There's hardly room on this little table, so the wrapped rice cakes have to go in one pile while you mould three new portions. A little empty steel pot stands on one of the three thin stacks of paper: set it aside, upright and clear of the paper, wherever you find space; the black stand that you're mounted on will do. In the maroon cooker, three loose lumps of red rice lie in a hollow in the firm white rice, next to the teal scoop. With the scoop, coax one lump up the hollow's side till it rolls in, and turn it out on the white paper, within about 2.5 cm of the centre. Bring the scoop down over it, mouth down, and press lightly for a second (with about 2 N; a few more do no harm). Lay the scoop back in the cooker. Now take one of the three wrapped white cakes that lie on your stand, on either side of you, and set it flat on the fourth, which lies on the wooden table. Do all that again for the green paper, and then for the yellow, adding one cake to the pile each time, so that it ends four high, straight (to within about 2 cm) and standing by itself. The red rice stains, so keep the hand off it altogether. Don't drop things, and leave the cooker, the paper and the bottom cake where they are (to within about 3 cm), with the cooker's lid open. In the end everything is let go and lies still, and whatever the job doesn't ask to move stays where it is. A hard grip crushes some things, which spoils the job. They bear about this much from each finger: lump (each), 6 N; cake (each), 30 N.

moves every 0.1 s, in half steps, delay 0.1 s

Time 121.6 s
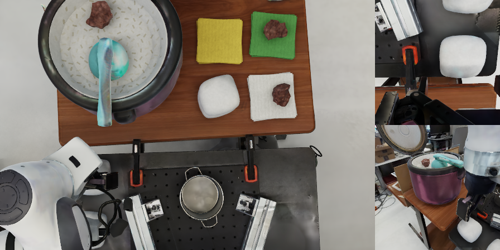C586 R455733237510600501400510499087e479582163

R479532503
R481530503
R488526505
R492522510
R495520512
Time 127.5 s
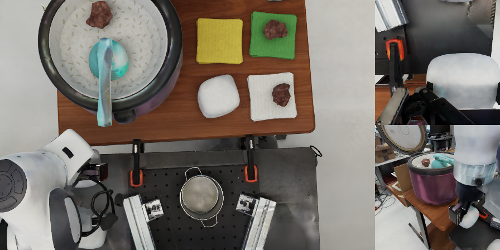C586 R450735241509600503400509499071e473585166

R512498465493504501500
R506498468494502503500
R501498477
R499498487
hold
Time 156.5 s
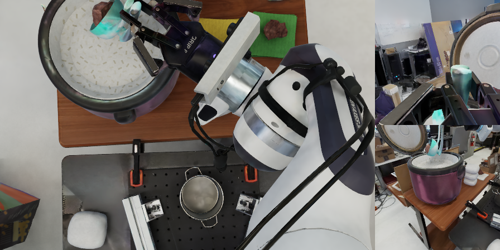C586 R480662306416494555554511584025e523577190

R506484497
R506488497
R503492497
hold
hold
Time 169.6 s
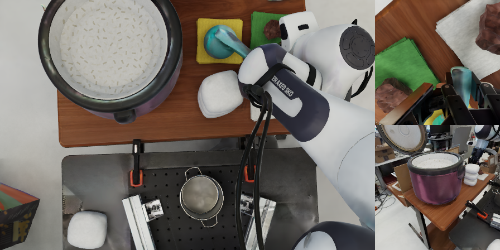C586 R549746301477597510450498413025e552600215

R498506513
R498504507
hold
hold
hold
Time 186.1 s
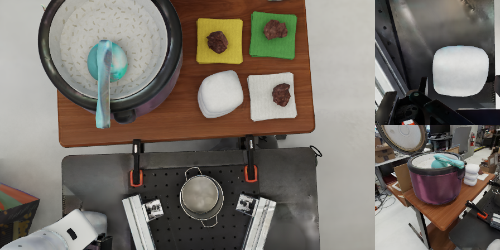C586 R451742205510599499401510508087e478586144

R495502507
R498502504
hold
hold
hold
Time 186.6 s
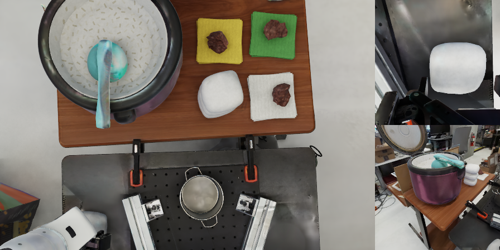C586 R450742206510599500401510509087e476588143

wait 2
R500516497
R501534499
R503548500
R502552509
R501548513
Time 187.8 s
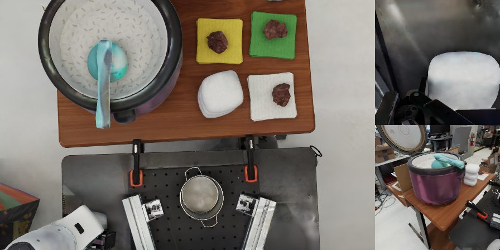C586 R451754205510599499401510509087e464596143

R494504505500500500483
R494502503500500500483
R493500501499502501486
R494500500499502501495
R496500501
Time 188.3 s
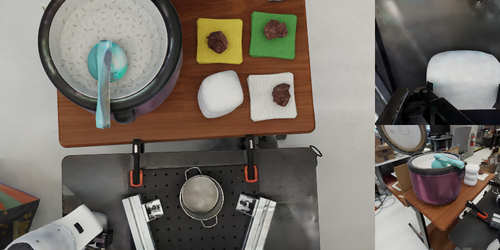C586 R451755206510599500401510509071e464597142

R496500501
R496500501
R496500501
R496500501
R496500501
R496500501
R496476501
R496450501
R496424498
R496408487
R504402469494502503500
R512406460491502502500e632426486
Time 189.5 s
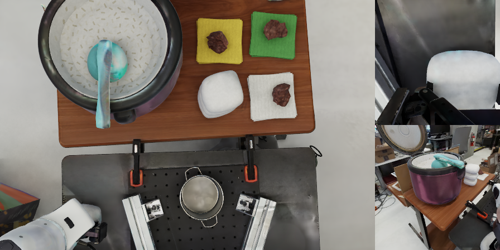C586 R448743212511599503401510508071e470592140

R519438456490504501500e601448490
R523470460493504498500
R524494470496502496500
R524502479496502496500
R522502483496502496500
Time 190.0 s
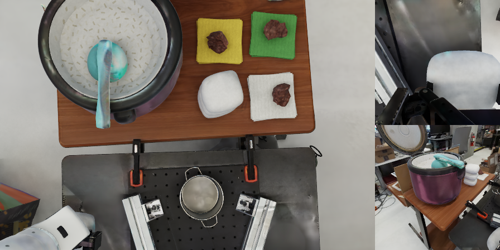C586 R448735208509600501401508508071e482586138

R521502484496504496500
R516502485
R509502486
R503500492
hold
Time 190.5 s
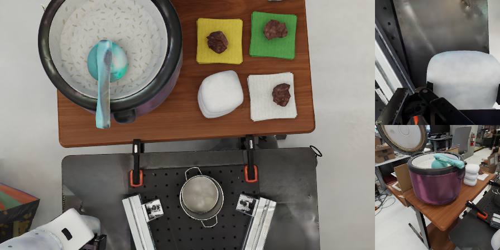C586 R451736206511599499401511509071e484585139

hold
hold
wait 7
R519486521503496500500
R539472537503492500500
R558460550501488501500
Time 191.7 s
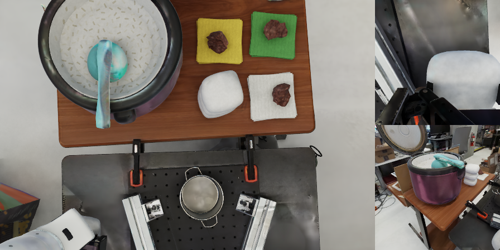C586 R452734208510599499401510509071e485584139

R555468537500488500500
R560466537499488499500e519510459
R563462540500486497500e514518450
R571454549502484496500
R559462538503488497500
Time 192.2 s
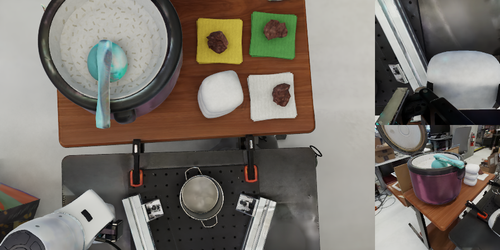C586 R462728216509600499400509503071e489584137

R560462540503488497500
R564462542502486496500
R572456551502484496500
R559466538500488497500
R563468543500488497500
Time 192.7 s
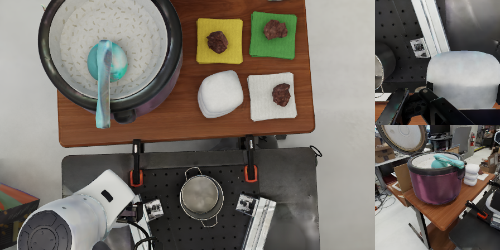C586 R471721225509600500400509497071e490585133

R567468547500488497500e472516487
R576466558500488497500e465514500
R564472547499490499500
R562472551499490499500
R561472556499488499500
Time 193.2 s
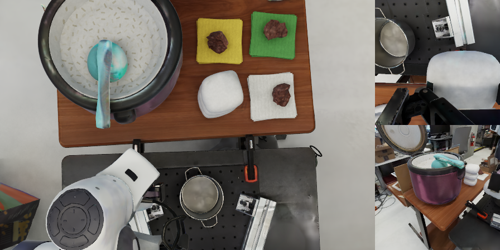C586 R482716233510599502401510492071e488586134

R563468564497488500500
R550474552497490500500
R549478558496490501500
R549482561496490501500
R554482569496488501500e485480578
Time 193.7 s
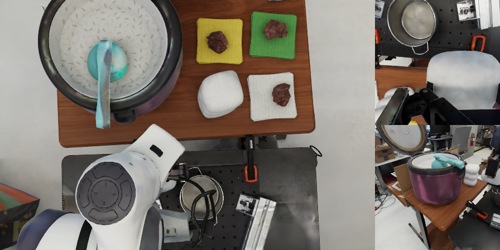C586 R492711243512599503402512487071e484585140

R541486557496490504500
R543488563496490504500
R546490569497490506500
R552488579498488504500
R540494566498490504500
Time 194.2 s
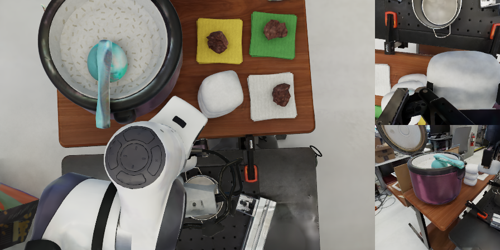C586 R502708253513599503402513482071e483582150

R542494570500490506500
R544494573500490506500
R552492582500488506500
R540496569500490506500
R541496573500490506500
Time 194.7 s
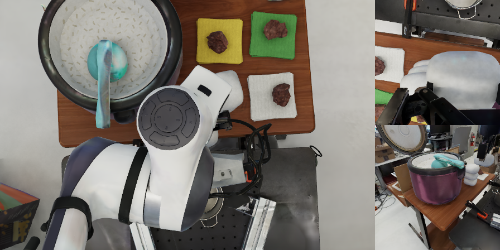C586 R512706264512599503403513478071e487578163

R543496577500490506500
R549494585501488504500
R537496571500490506500
R534514571500490506500
R532526568500490506500
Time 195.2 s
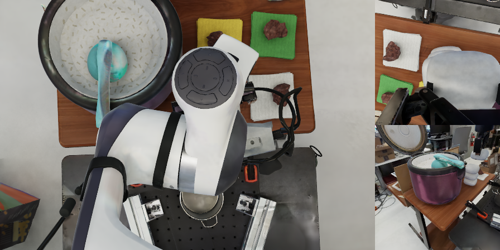C586 R521704275513599502404513473071e496576175

R525532561503492506500
R510540547502496509500
R500544535502498509500
R492542526502498509500
R488532522504500507500
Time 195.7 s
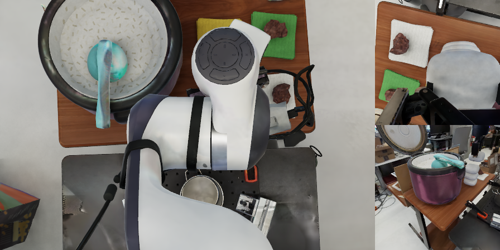C586 R526711280513599501406513469071e509575185

R486526521504500507500
R488520519504500507500
R489518518505500506500
R492514518505502506500
R493514517504502504500
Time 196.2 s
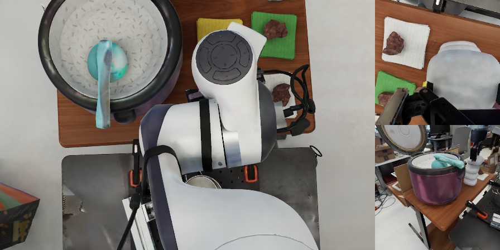C586 R525716281512599502406512469071e518576189

R495516515504502504500
R495514515504500504500
R495510515504500507500
R493504517504500507500
R493500517504500504500
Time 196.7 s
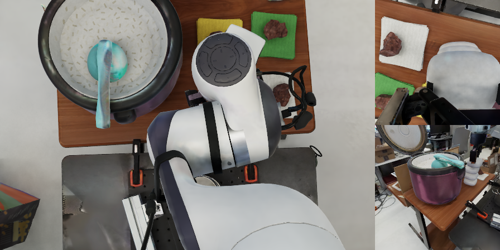C586 R525719281511599501405511469071e523577191

R495498515
R496498514
R497498511
R498498507501502501516
R498498504501502501516
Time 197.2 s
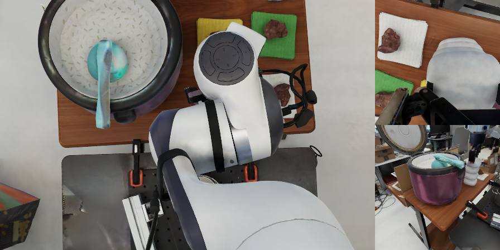C586 R524718283510599503405510470072e525577192

R499500501500500500514
R499500499500500500505
R499502496
R499502496
R499502496
R499502496
R499502496
R499502496
R499502496
R499502496
R499502496
hold
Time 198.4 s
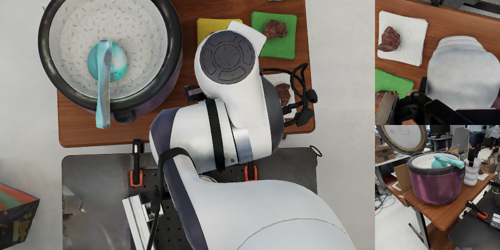C586 R524718283510599503405510470087e525577192

hold
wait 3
R500472500
R500444500
R506418500
R519400497501496489500
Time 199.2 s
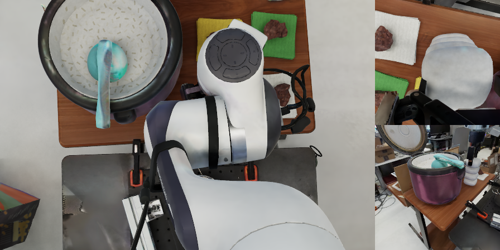C586 R521715284503600504404504472087e518577188

R522392477499494484500
R518384463498494486500
R513384440498494489500
R513388421498496491500
R511420431498496491500
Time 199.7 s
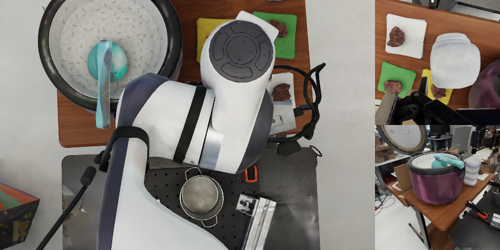C586 R523697279507600504404508471087e496576175

R508452447497496494500
R505482463496496496500
R503498473494496500500
R503504479493496501500
R501504483494496503500
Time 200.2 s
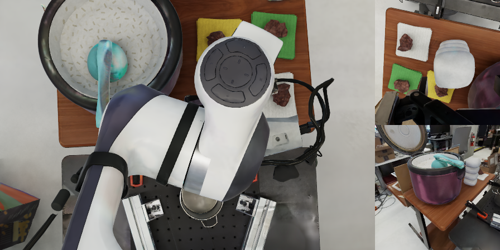C586 R524691274511599505405512471087e486578165

R501502486
R500498492
R500498494
hold
hold
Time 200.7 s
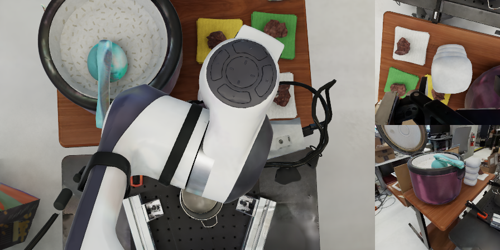C586 R524691273509600503405510469087e486578165

hold
hold
hold
hold
hold
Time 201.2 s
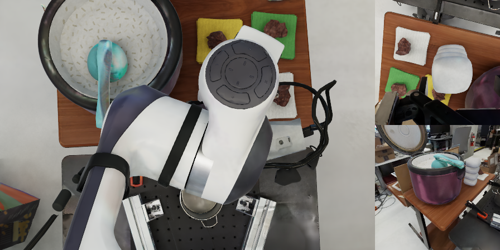C586 R524691273510599503405510469087e486579165

hold
hold
hold
hold
hold
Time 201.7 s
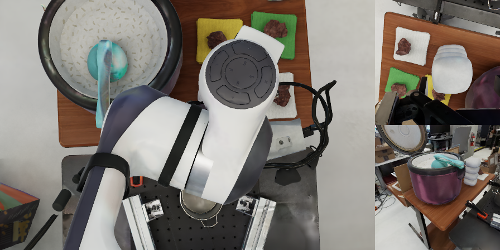C586 R524691273510599503405510469087e486579165

hold
hold
hold
hold
hold
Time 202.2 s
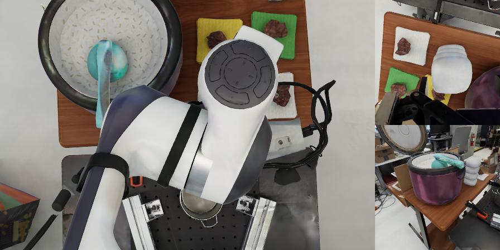C586 R524691273510599503405510469087e486579165

done
